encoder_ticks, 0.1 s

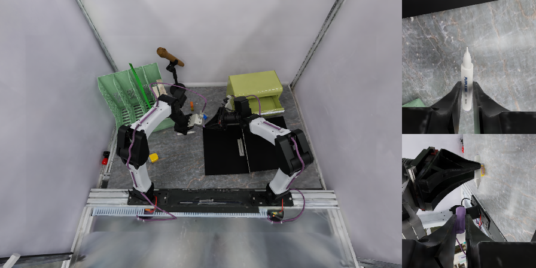R joints 24 99 63 3 -49 62, 322 5 178, 18 92 -35, -5 -35 -94, 11. L joints -23 107 91 -68 26 73, 317 118 115, -9 -45 -89, -99 13 3, 11. Camera -165 7 948, 49 3 -87, 1 -100 -3
2319,3177,2767,2081,1488,2755,11,1784,3261,3078,1279,2347,2874,11

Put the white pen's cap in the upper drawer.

2322,3184,2762,2043,1466,2735,1,1785,3242,3076,1273,2341,2882,0
